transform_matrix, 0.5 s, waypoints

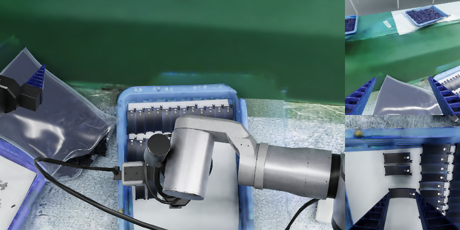R 284 31 37, -2 17 -99, 100 9 0, 51. L 445 309 265, 80 -24 -55, -28 -96 1, 103. Camera 134 24 1156, 25 1 -97, 5 -100 0
right matrix: -0.085 0.996 -0.017 0.284 0.982 0.086 0.165 0.031 0.166 -0.002 -0.986 0.037; gripper: 0.051
left matrix: 0.532 -0.282 0.799 0.445 -0.148 -0.959 -0.240 0.309 0.834 0.009 -0.552 0.265; gripper: 0.103

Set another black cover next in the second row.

right matrix: -0.071 0.997 -0.009 0.353 0.982 0.072 0.174 -0.050 0.174 0.003 -0.985 0.038; gripper: 0.044
